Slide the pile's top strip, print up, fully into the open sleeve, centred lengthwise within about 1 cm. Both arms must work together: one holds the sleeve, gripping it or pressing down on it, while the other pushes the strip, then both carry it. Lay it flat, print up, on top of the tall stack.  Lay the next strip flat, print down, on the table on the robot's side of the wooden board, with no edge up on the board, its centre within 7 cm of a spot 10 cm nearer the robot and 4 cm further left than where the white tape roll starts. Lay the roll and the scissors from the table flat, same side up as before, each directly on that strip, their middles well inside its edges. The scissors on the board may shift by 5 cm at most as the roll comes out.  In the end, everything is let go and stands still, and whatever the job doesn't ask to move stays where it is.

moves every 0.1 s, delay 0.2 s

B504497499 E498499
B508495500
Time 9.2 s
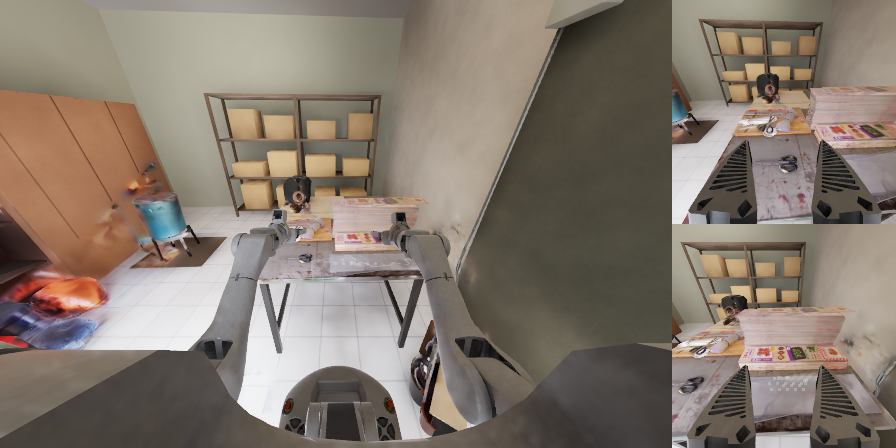C529 R559617443500544590600501499119e550596285 L450614441502541591600501497119e437596285 E500527

B512492501
B516490501
B518489501
B519488501
B519488501
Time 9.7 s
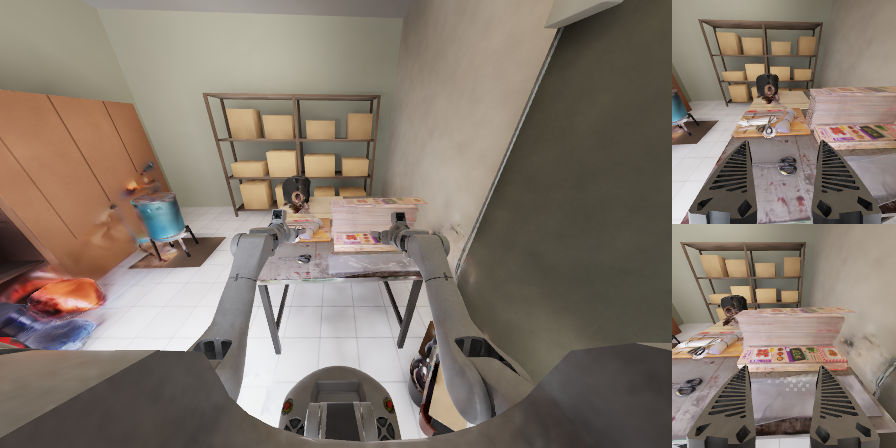C528 R558611446499544590600501501119e553590288 L449607442500540591600501499119e439590285 E500527

B519488502
B518488502
B518488502
B518488502
B519488502
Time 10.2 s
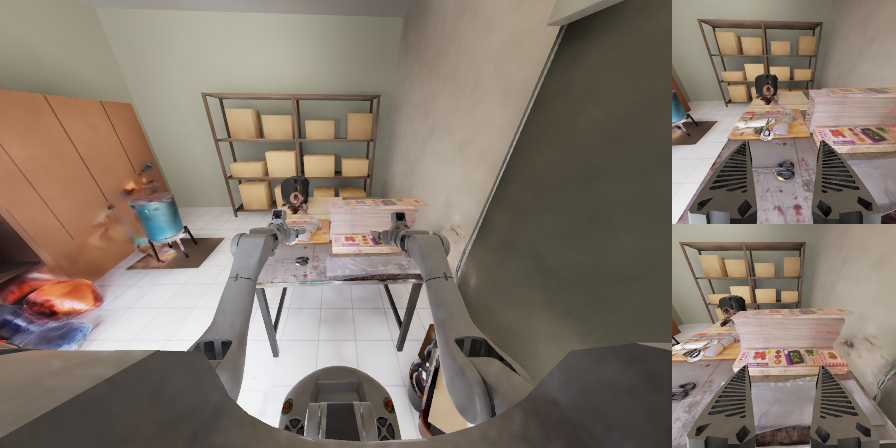C528 R557616443500544590600501499119e549596285 L448613441502540591600501498119e435596284 E500527

B519488501
B519488501
B519488502
B519488502
B518488502
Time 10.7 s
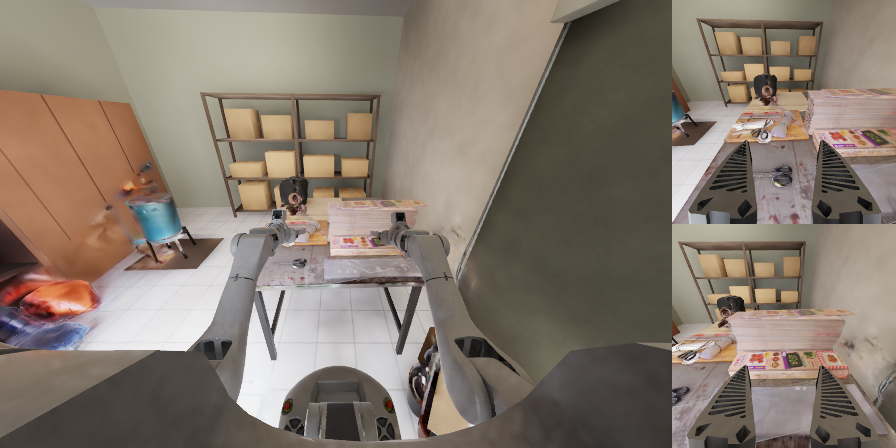C527 R558611445500544590600501499119e551591287 L449608443502540591600501498119e437591287 E500527

B518488502
B518488502
B519488502
B519488502
B519488501
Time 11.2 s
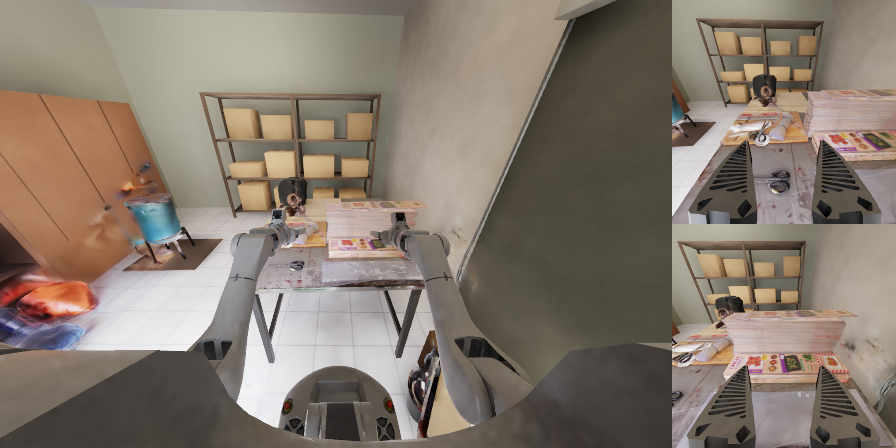C528 R557613443500544590600501500119e550593285 L448610441501540591600501498119e436593284 E500527

B519488501
B519488502
B519488502
B518488502
B518488502
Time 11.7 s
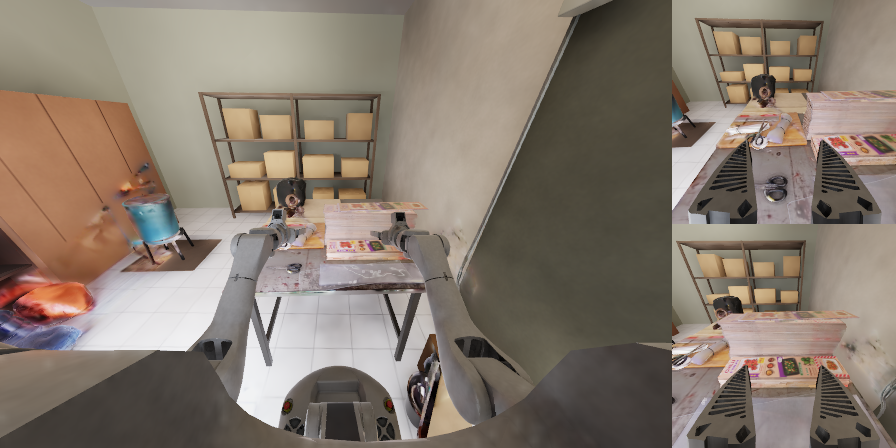C528 R556609445500544590600501500119e550588287 L447605443501540591600501498119e436588286 E500527

B518488502
B518488502
B519488502
B519488502
B519488502
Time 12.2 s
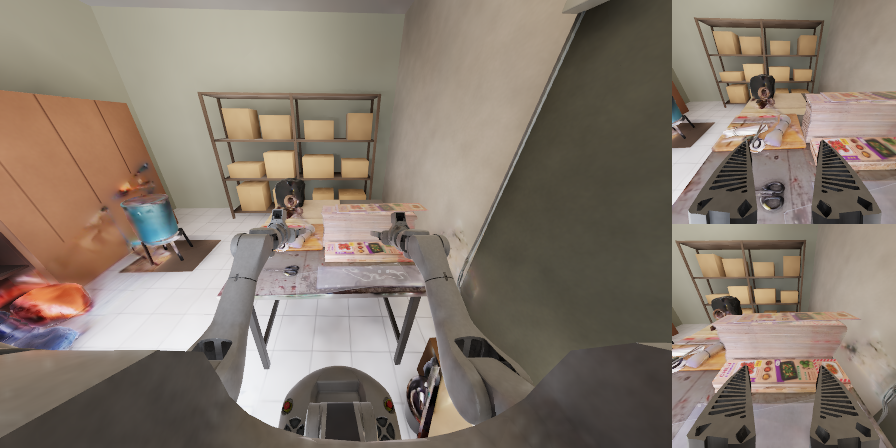C528 R560616447500544590600501499119e552596289 L451613445502540591600501498119e439596289 E500527

B519488501
B519488501
B519488502
B519488502
B518488502
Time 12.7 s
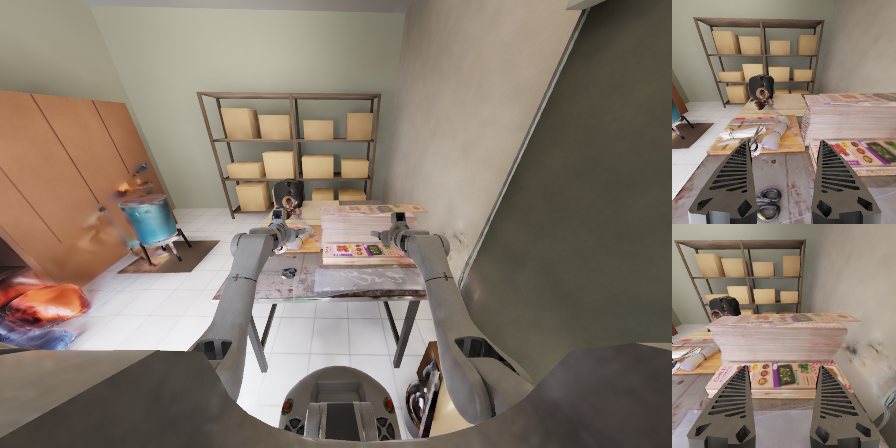C528 R558615442500544590600501500119e552595284 L449612439501540591600501498119e438595282 E500527

B518488502
B518488502
B518488502
B519488502
B519488502
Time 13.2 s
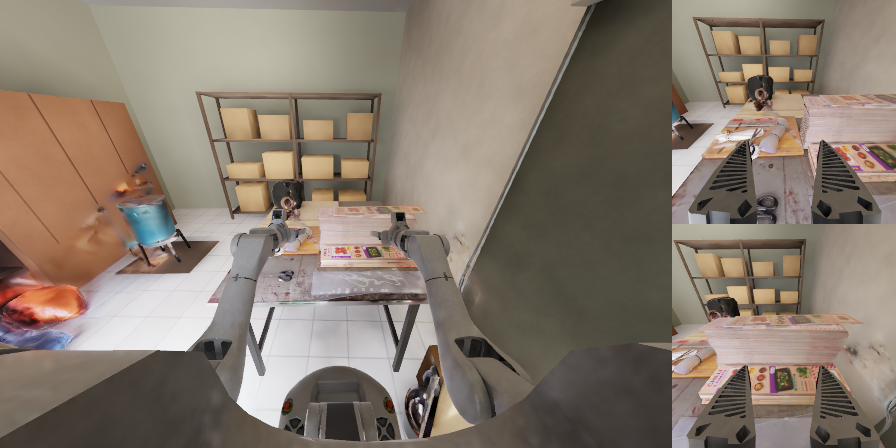C528 R561611445500544590600501499119e553590287 L452607443502540591600501497119e439590287 E500527

B519488502
B519488501
B519488501
B519488502
B518488502
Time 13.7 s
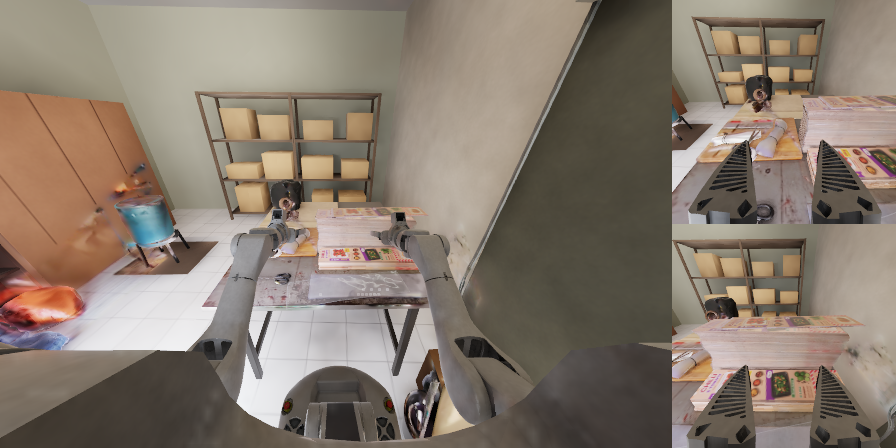C527 R557609446501544590600501498119e547588288 L448606445503540591600501496119e433588289 E500527

B518488502
B518488502
B518488502
B519488502
B519488502
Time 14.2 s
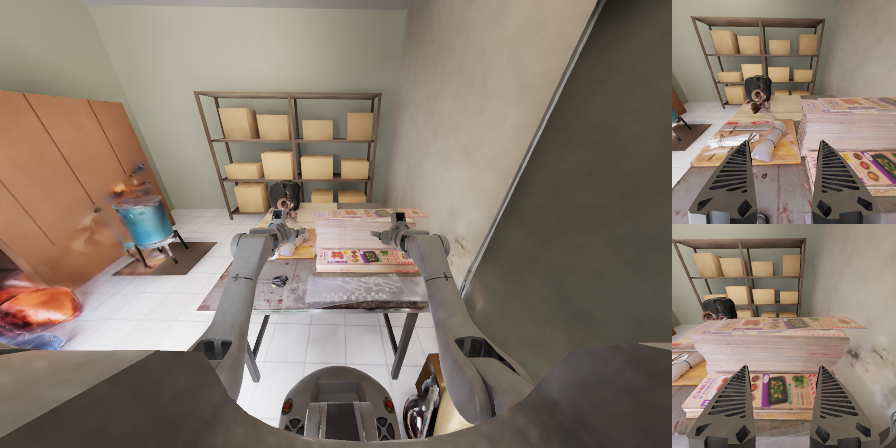C528 R557614442500544590600501499119e549594284 L448611440502540591600501497119e435594284 E500527

B515491501
B510493501
B506496500
hold
hold
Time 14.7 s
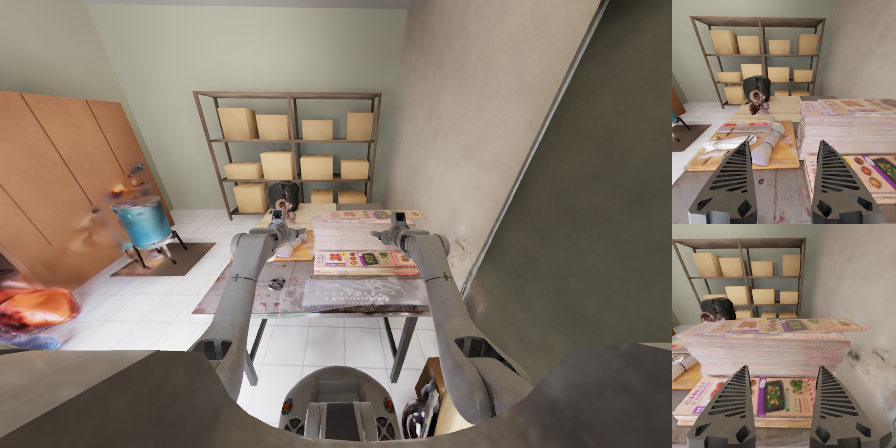C528 R558614443500544590600501500119e551593285 L449610441502540591600501498119e437593284 E500527

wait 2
R490505499499499500500 L500506490502503503495
R481510497497498500500 L499512479504506507495
R472516494496497499500 L497518472505508510488
R469516494496497499500 L497519469505508510491
R470515495496497499500 L497518470505508509500
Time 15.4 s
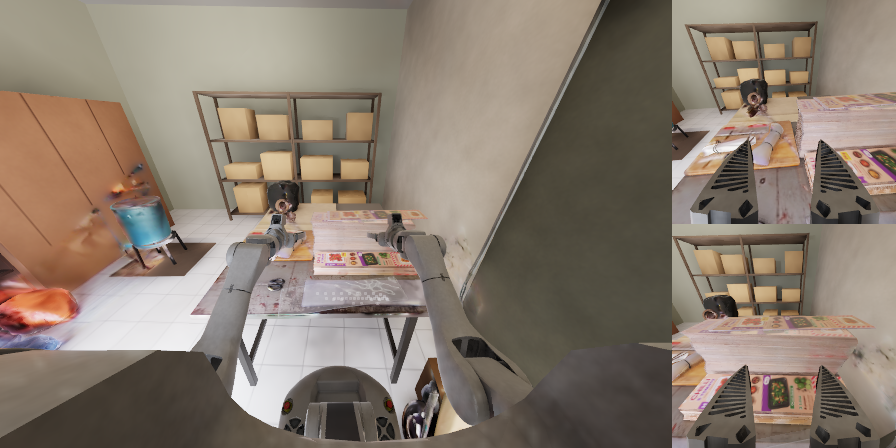C527 R551613445498546589600501502119e547589287 L447609438504537593600507493111e431591280 E500527

R470516494496497499495 L498518471504508509492
R469514495496497499495 L499518470505508510492
R468514496496497499500 L500518470505509510500
R468513496497497499500 L500519469505509510492
R468512496497497499500 L498518469505508510492
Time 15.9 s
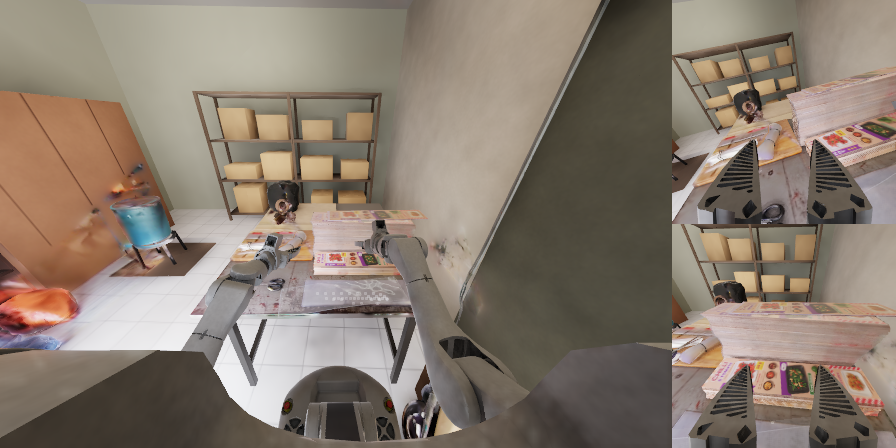C528 R537621439494553585600500507114e545587285 L448615423512530595595524481096e423592259 E500527

R468512496497497499500 L498519469504508510500
R468512496496497500495 L498519470504508510492
R468513496496497500495e496495506 L498518470505509509491
R467512497497497499500e497496506 L498518470505509509500
R470512497497497498500 L497519469505508510492
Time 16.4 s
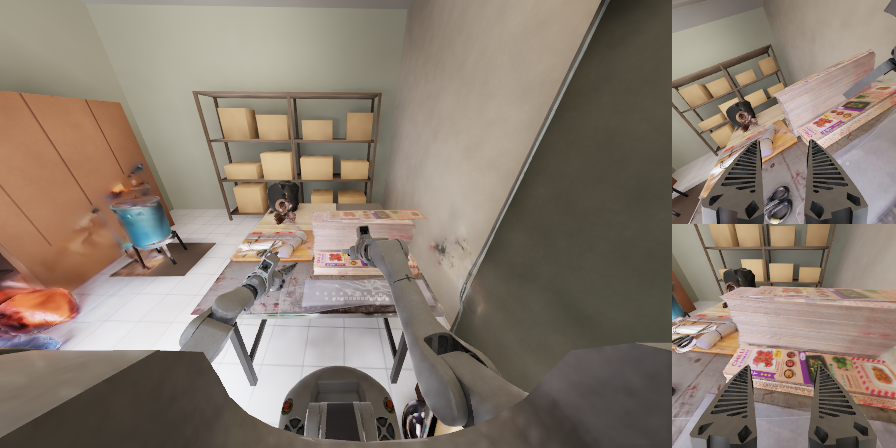C528 R520629436490559580599500513110e539585285 L448623408521524595586541470082e414589245 E500527

R468511498497496499500 L498518469505508510492
R466510498497496500500 L497517470505508509500
R467510498497497500500 L497517471505508509492
R465510497497497500500 L497517470505508510492
R465510497497497500500e495491510 L498516470505508510500
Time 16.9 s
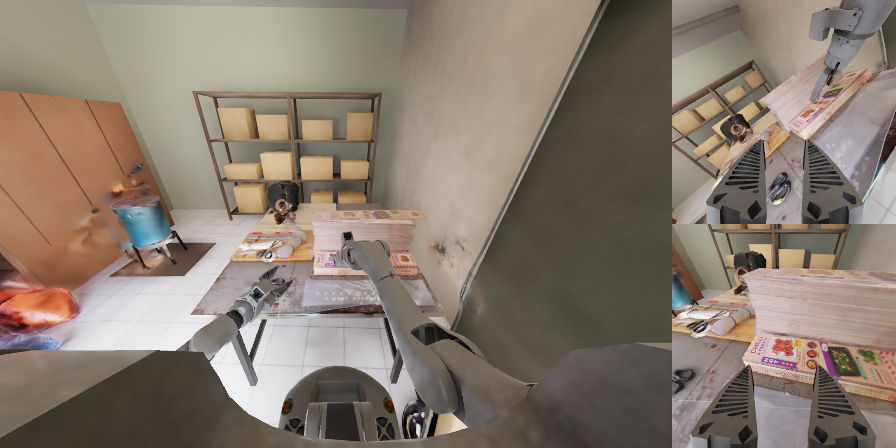C528 R505639432487565575598499519109e536582287 L448631393531520593573558463069e407584236 E500527

R466509498497496500494e497490512 L499517473505508509493
R472510500497497498494 L500517475506507509493
R468510499497497499500 L502518476506507510500
R464509498497496500500 L504519479506506510500
R466509498497497500500e493484515 L505519483506505510500
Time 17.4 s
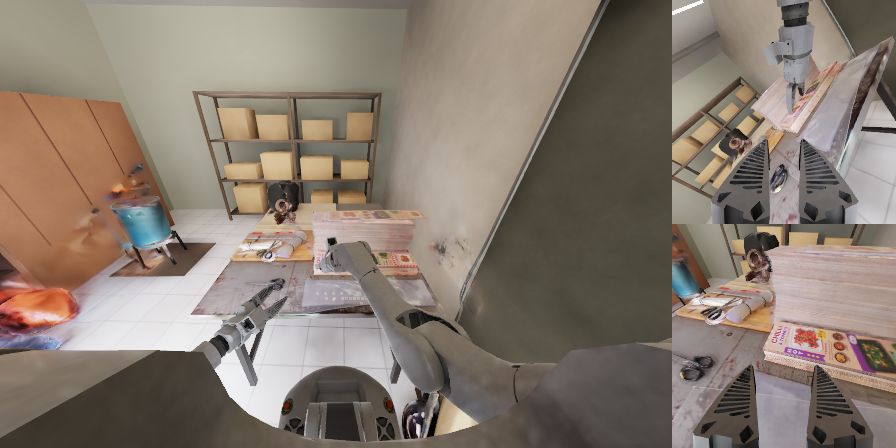C528 R491646429484570569597499524103e532578291 L447639381539518590558571461055e402580234 E500527

R466509498498497500500e493482516 L506518485506505509500
R479515504499498499500 L508520488509505512495
R482522505499498499500 L510525489511505514495
R488520506 L512527493512503514500
R494513508 L512525497511502514500
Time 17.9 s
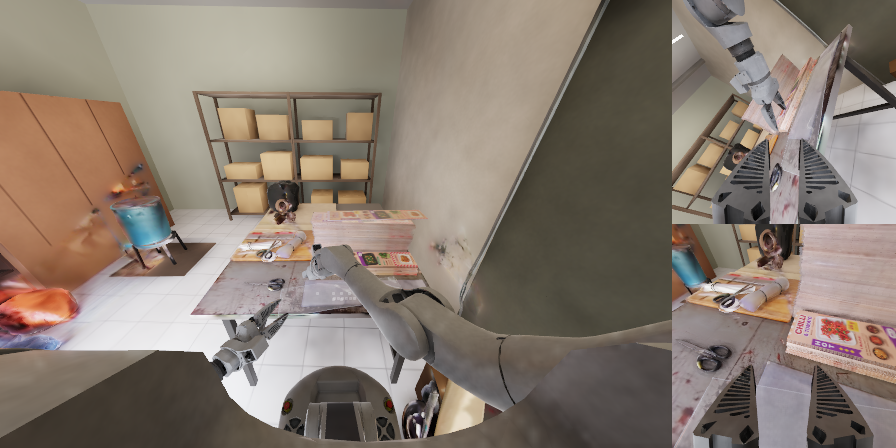C528 R474658425481575563596500529103e526568298 L451652371544516588535587467052e403580237 E500527

R497503508 L506514501507501508500
R498494508 L504511502506500507500
R498494507 L507514501507501508500
R498497505 L508514501507501507500
R499498503e503505499 L504510503506501506500
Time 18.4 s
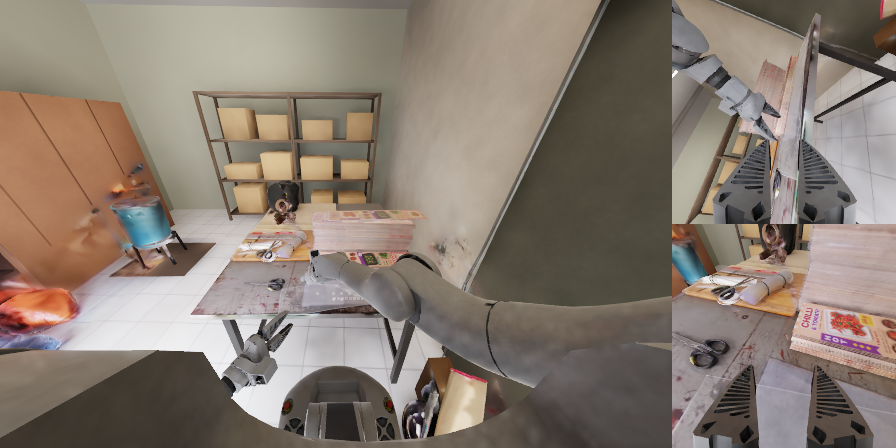C528 R472664426480575563595499530103e521557304 L456663367545511588516597479051e407584244 E500527

R499499502e503506499 L502504503503500503500
R504499505 L502503503502500503500
R500500503 L504505501503500503500
R499500501 L504505501503500503500
L503504502503501503500
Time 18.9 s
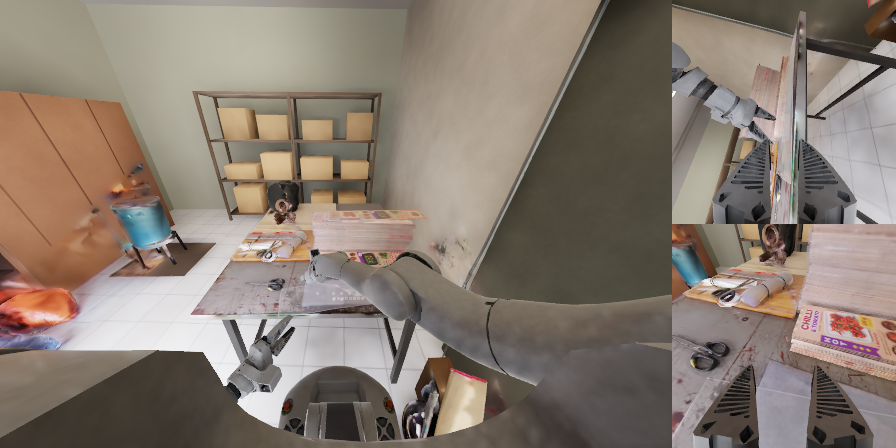C528 R472663427480574564595500530103e522557304 L458667367545509589507599486051e410587249 E500527

L503504501503501503500
L503504502503500503500
Re503506499 L503503502502500503500
Re503506499 L502501502
Re503506499 L502500502
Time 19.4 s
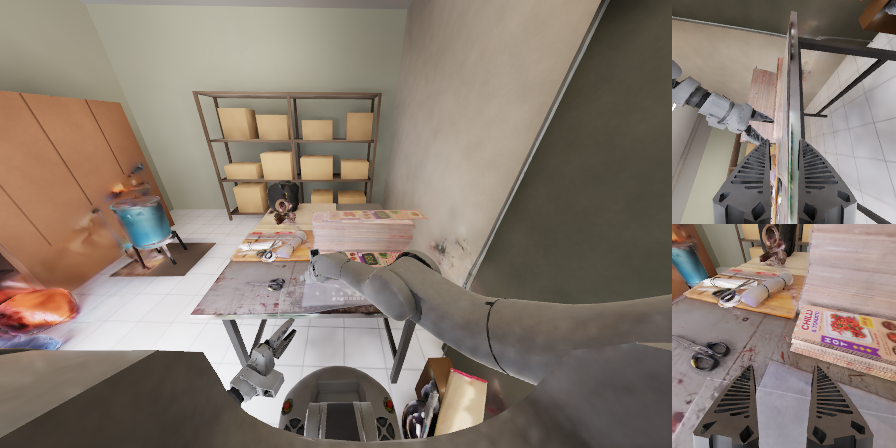C528 R472663427480574564595500530103e522557304 L459670366545508589502599490051e413588252 E500527

Re503505499 L502500501
Re503505499
Re503505499 L501499501
Re503505499 L502498501
Re503505499
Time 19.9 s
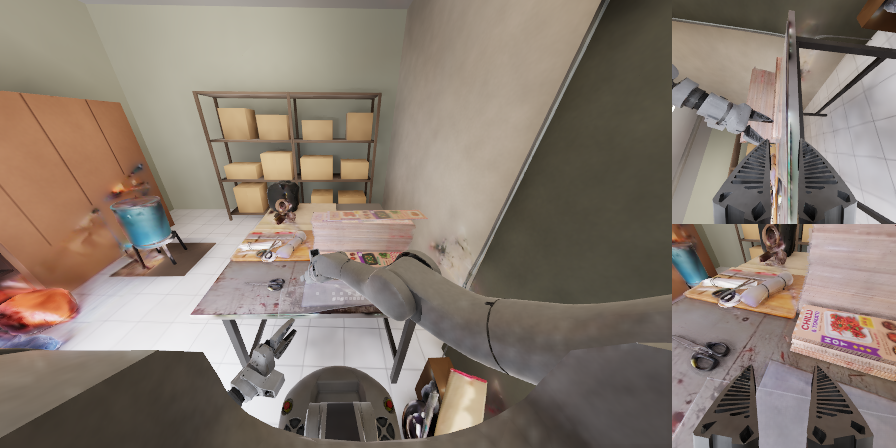C528 R472663427480574564595500530103e522557304 L459671367545508589501600490051e413589252 E500527

Re503505499
Re503505499
Re503505499
R508503501503500501500
R515505502505500501500
R518515493e522540481
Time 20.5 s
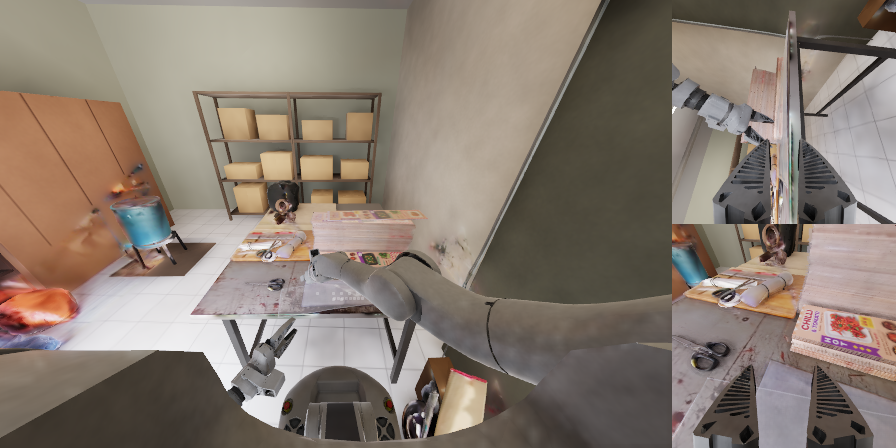C528 R472662428479573565595500530103e523558304 L460670367545508589501600491051e413589253 E500527

R513519491500500500500
R509515496
R505514496501500501500
R503511496
R502511495
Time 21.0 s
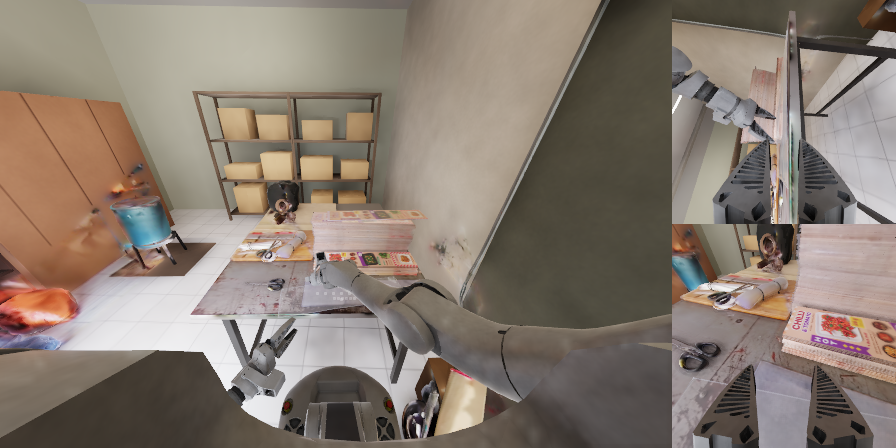C528 R477665428479570568595500530103e530571299 L460670367545508589501600491051e413589252 E500527

R501510494
R499507496
R499507496
R499507496
R498503498
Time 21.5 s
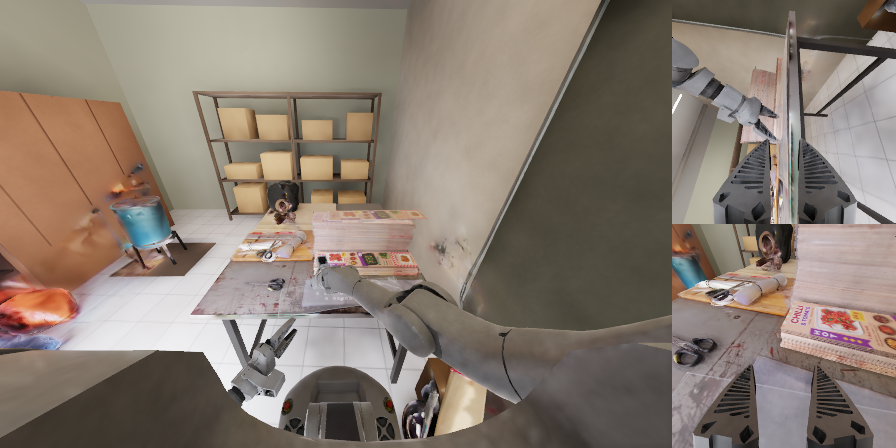C528 R478669427479570569596500530103e530571298 L460670367545508589501600491051e413589252 E500527

R498501499
hold
Re504503500
Re504503500
R505499503
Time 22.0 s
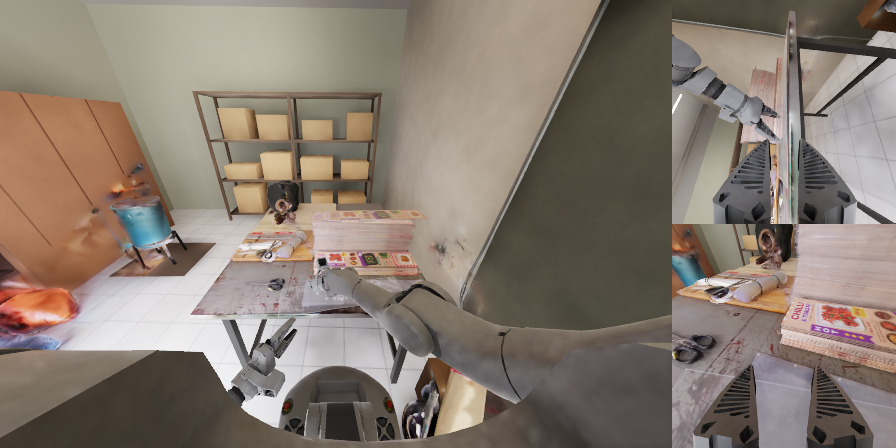C528 R478670426478570568595501530103e529571298 L460670367545508589501600491051e413589252 E500527

hold
R498502497
R499504497
R499503497
hold
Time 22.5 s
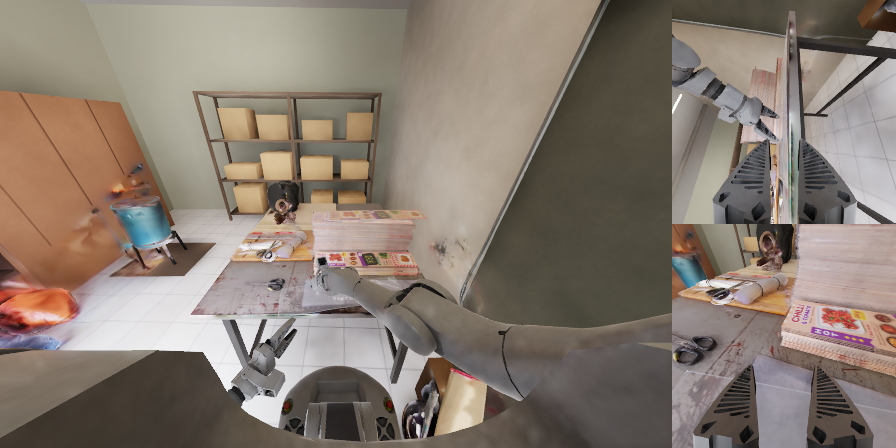C528 R478670427478569569595500530103e530571298 L460670367545508589501600491051e413589252 E500527

hold
R501502499
hold
hold
hold
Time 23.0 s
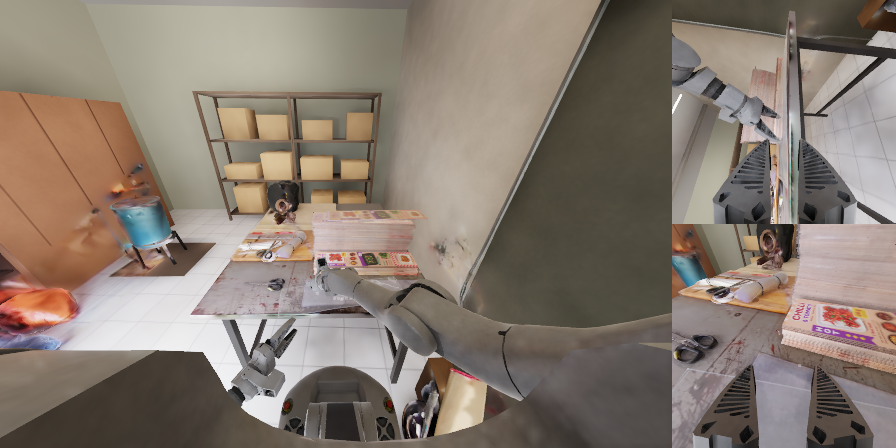C528 R478670426478569569595500530103e531572298 L460670367545508589501600491051e413589252 E500527

hold
R500499495
R501499490500499500500
R502505483
R503507482499498500500
R502506482
R502506483499498500500
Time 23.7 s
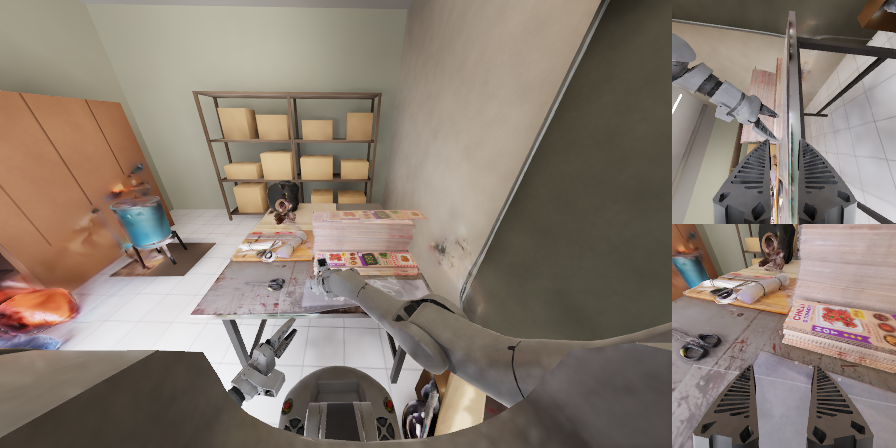C528 R478668424477569569595500531103e535578294 L460670367545508589501600491051e413589252 E500527

R501496489
R501485496
R507476501499502500500
R514474502
R524483498499504500500
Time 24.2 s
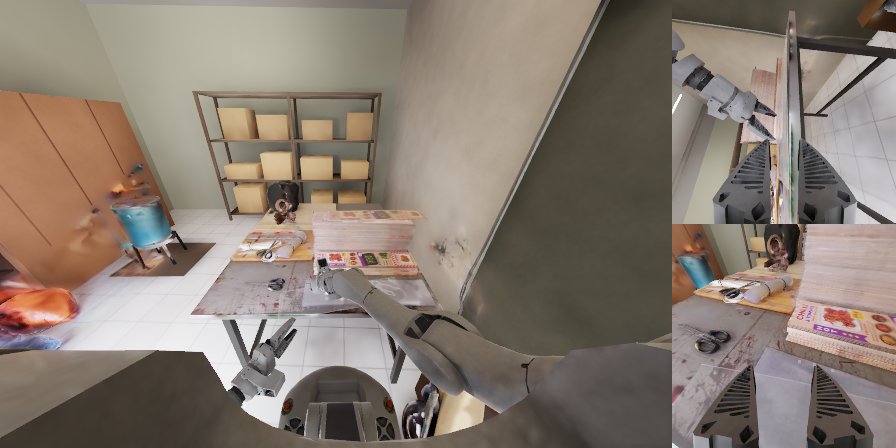C528 R479664420476569568594500533103e541583290 L460670367545508589501600491051e413589252 E500527

R534492495498506499500
R536498492497506499500
R536498493498505500500
R538497493498506500500
R538498492498506499500
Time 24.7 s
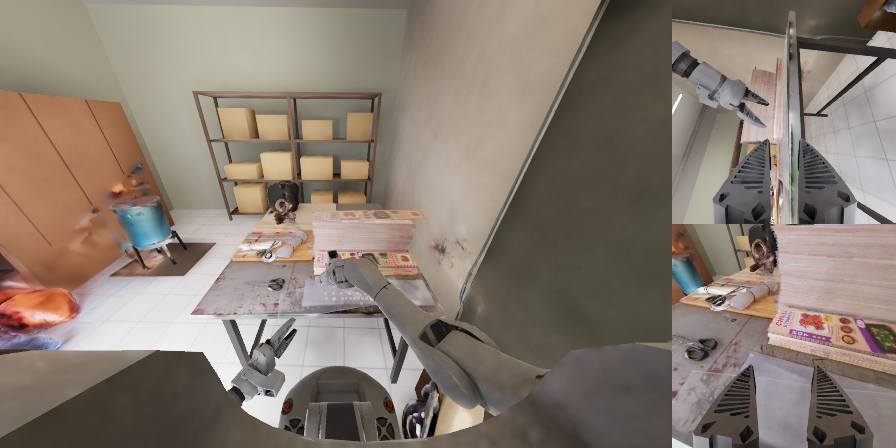C528 R492656420482571568597500526103e546586288 L460670367545508589501600491051e413589252 E500527

R536498492498506499500
R537498492497506500500
R537497492497506500500
R537497493498506500500
R536497493498506500500
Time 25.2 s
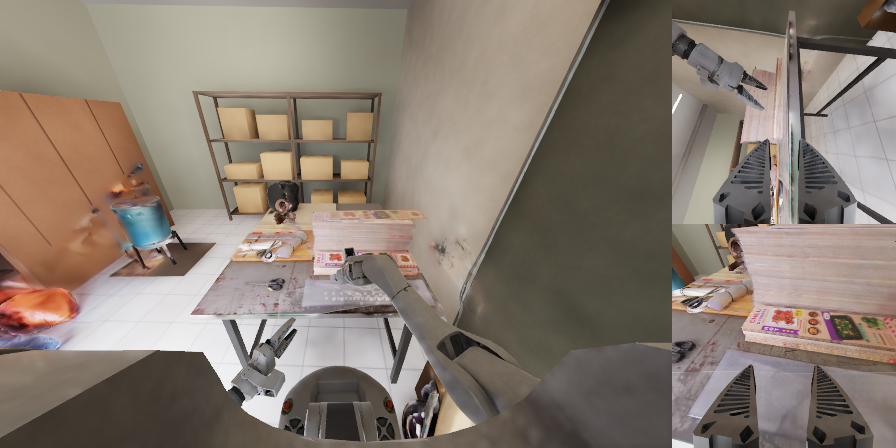C528 R511653417489573567599500515103e551589284 L460670367545508589501600491051e413589252 E500527

R537497492498506499500
R533497493498505499500
R527499494498504500500
R522499495498503500500
R519500495499503500500
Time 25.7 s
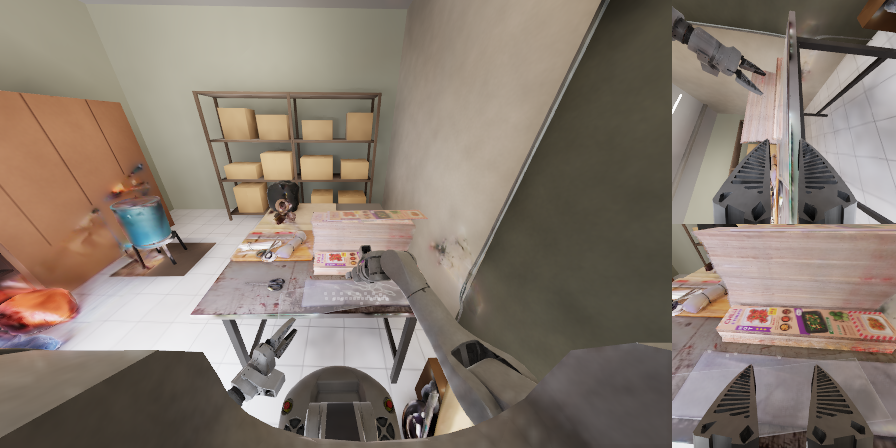C528 R528650415496575566600500506103e555591282 L460670367545508589501600491051e413589252 E500527

R516500496499503500500e510501499
R511502496e510501500
R511499500
R508497501500501500500
R508497500
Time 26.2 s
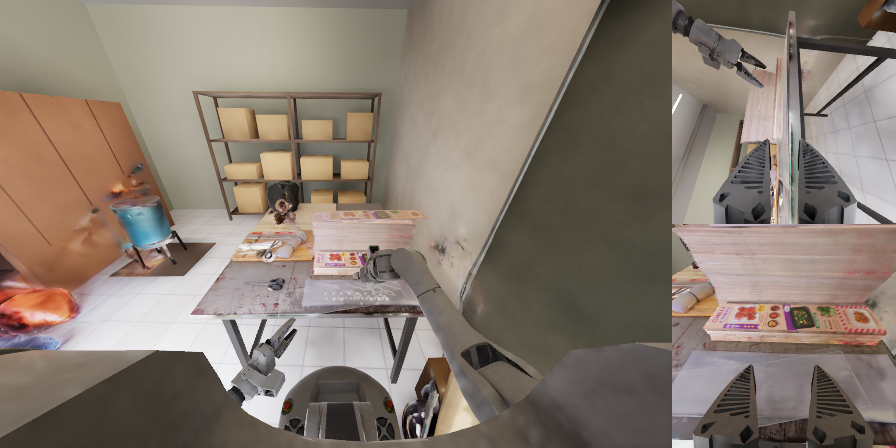C528 R535650413499576565600500502103e558591282 L460670367545508589501600491051e413589252 E500527

R509498500500502500500
R509498500
R508499499e507500501
R506501498499501500500e508500501
R505501500
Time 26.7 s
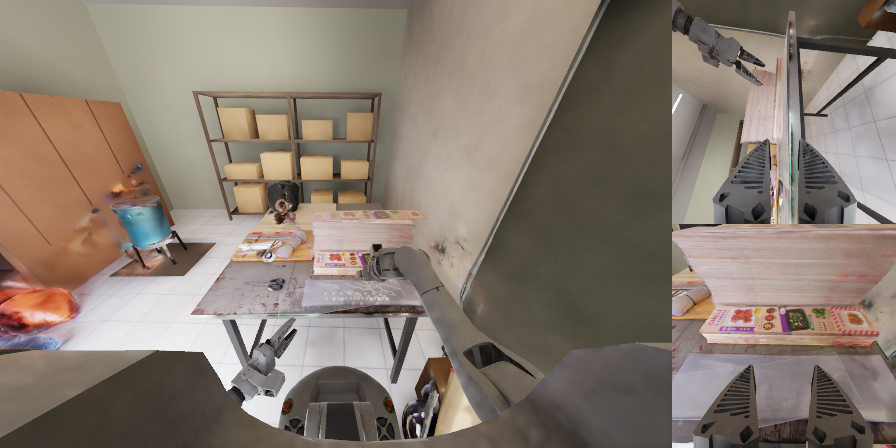C528 R538648414499576565600500501103e559591282 L460670367545508589501600491051e413589252 E500527

R502499502
R501498502
R501498502
R501498502
hold
hold
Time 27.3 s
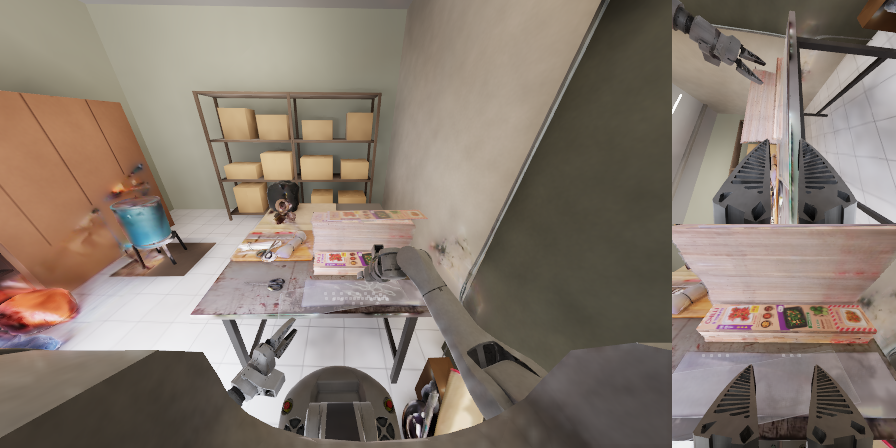C528 R540649413500577564600500500103e561591282 L460670367545508589501600491051e414589253 E500527

hold
L503501509
L507502517
L510500521501501499500
L510499520
L508497519
L506496511
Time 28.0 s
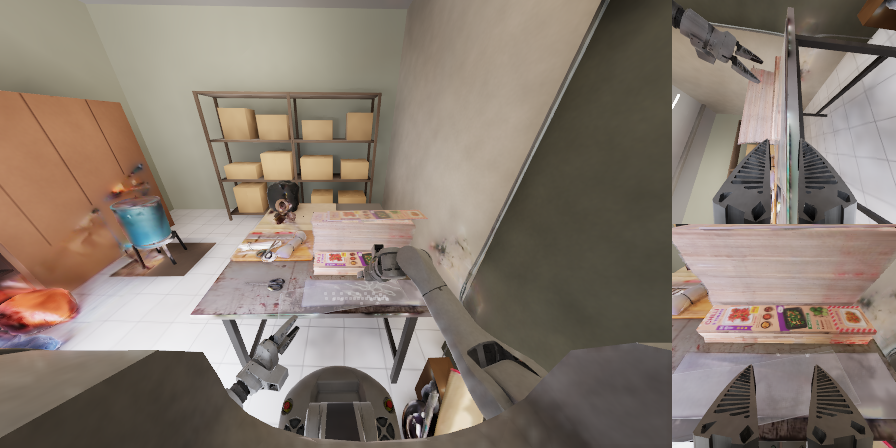C528 R540649413500577564600500500103e561591283 L462672372545508589501600490051e416589258 E500527

L506496508
L506498508
L506499509
L505498508
L506497508
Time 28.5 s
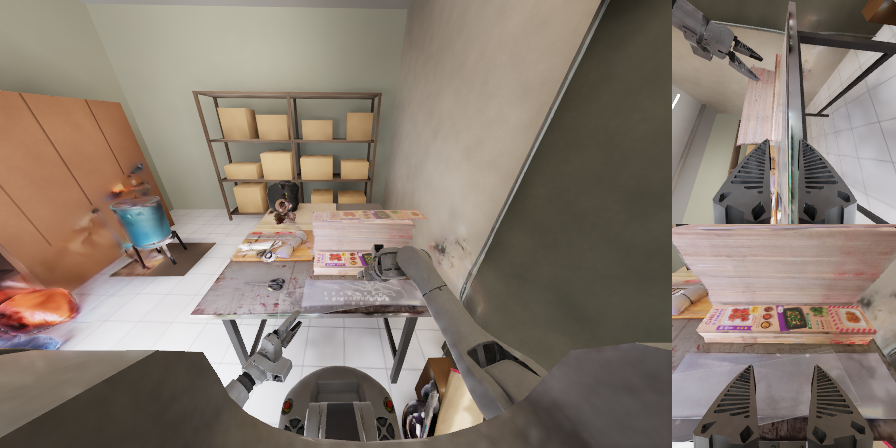C528 R540649413500577564600500500103e561591283 L463672377545508589501600491051e418589264 E500527

L505498505
L504496503500501500474
L503495501500501500474
L500496500500501499466
L499497500500500499478
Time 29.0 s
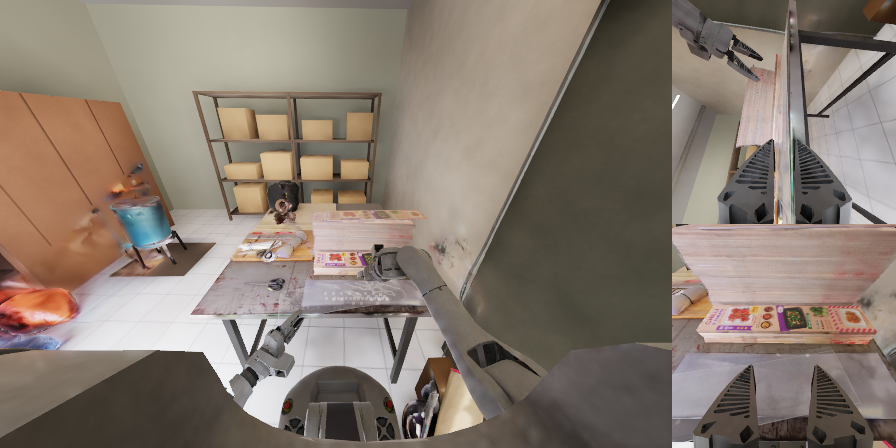C528 R540649413500577564600500500103e561591283 L465671379546508588501600491035e419589266 E500527

L499496501500500499493
L499498501500500500493
L499500500500500500493
hold
hold
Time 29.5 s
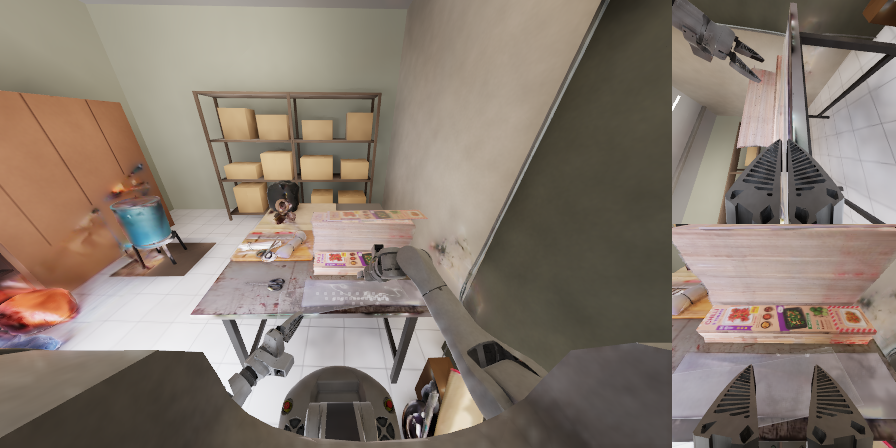C528 R540649413500577564600500500103e561591283 L465670379547508588501600491008e418589264 E500527

L500498501
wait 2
L500488501
L500478501
L502476493
L504477489
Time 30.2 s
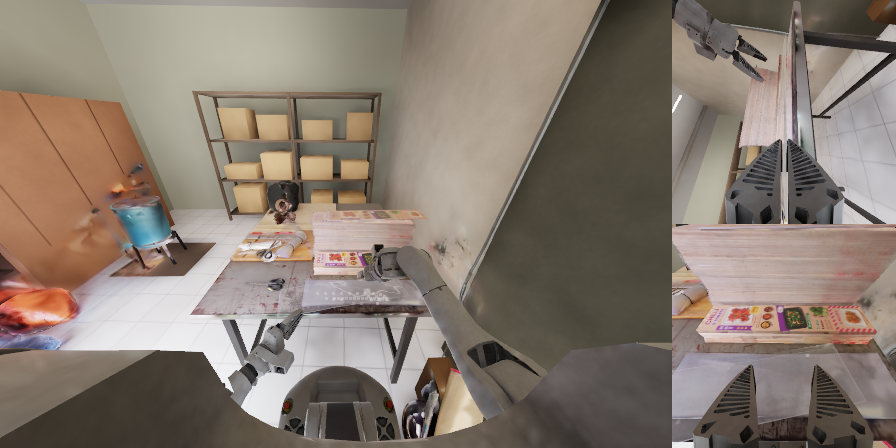C528 R540649413500577564600500500103e561591283 L465666380547507588502600492008e416589261 E500527

L511486478499503501493
L518495469499504500493
L514500475499503500493
L515502475499503501493
L518502471499504501493
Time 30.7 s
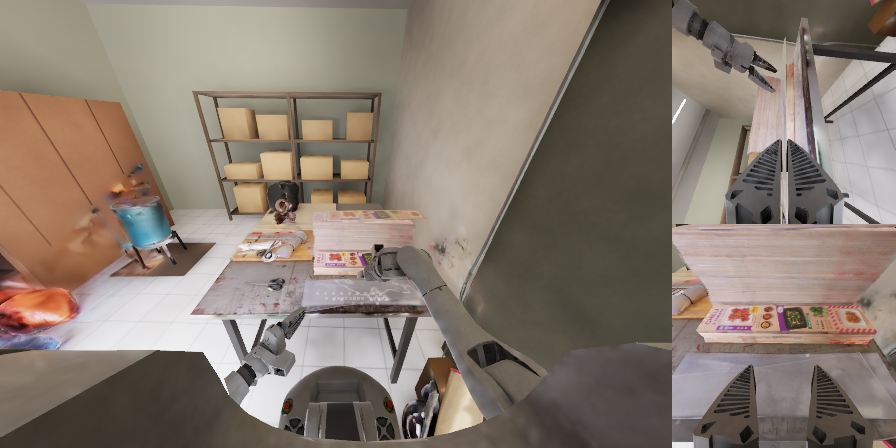C528 R540649413500577564600500500103e561591283 L470657373550506586502600492008e410587247 E500527

L517504472499504501493
L517504473499504501493
L520502470499505501493
L518501473499504500493
L515502476499503500493
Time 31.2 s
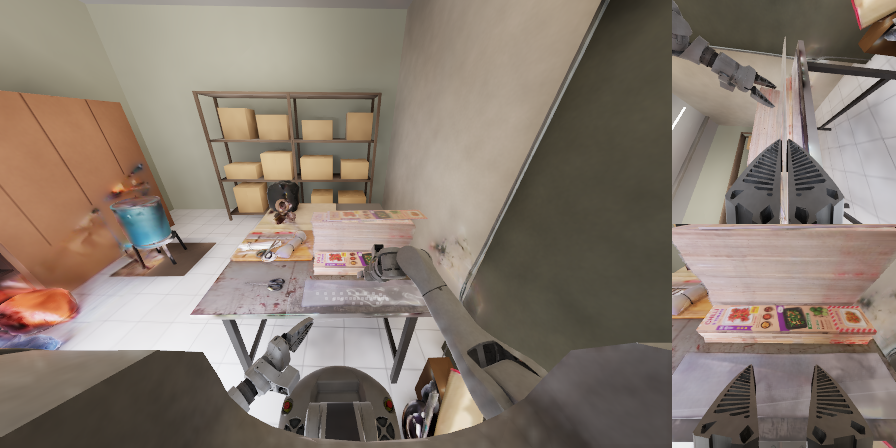C528 R540649414500577564600500500103e561591283 L479656361555507583501600491008e409586241 E500527

L515502478499503501493
L513502480500503501493
L510503483500503501493
L508502487
L507501490
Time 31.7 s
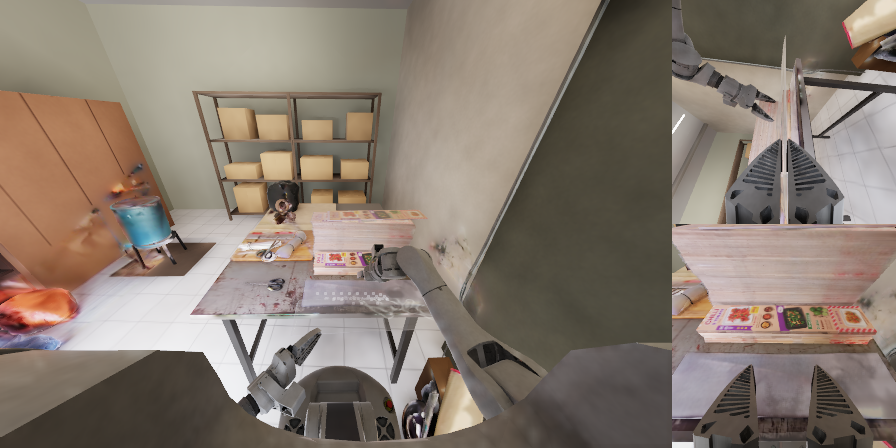C528 R540649414500577564600500500103e561591283 L486656351560508580500600490008e408584236 E500527

L506501490499501500493
L505501491
L505502492499502500493
L505503492
L505502492
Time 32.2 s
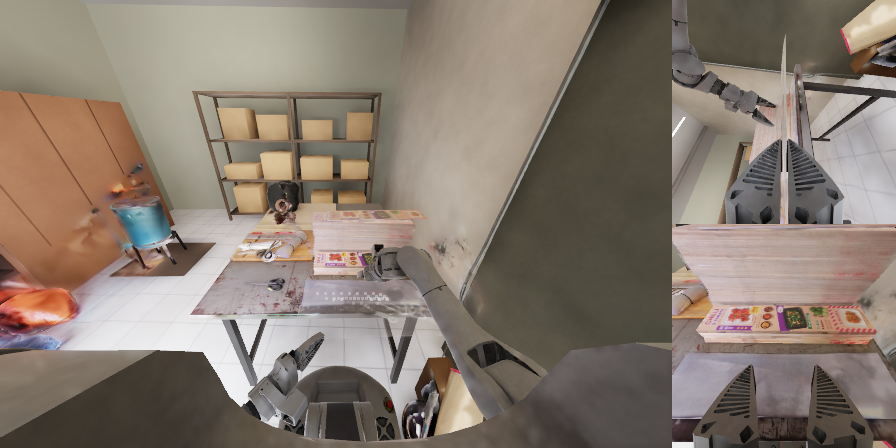C528 R540649414500577564600500500103e561591283 L489656347561507579501600490008e408584234 E500527

L505502493
L504502495
L502501497
L501501498
L501501498
